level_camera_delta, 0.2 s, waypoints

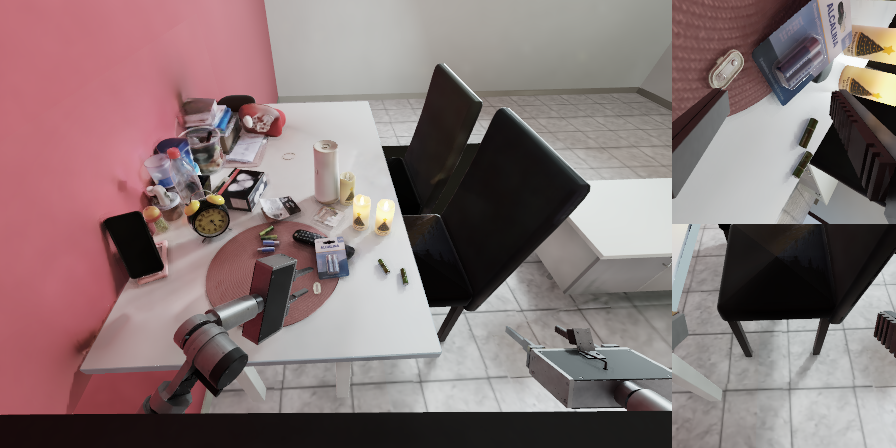R 384 551 252, -3 62 78, 100 2 2, 92. L -78 592 399, 44 58 68, 24 -81 54, 49. Base. Camera 674, -1 71 71, 100 1 0

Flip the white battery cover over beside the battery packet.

R500500500500500500500 L505503500512508538501
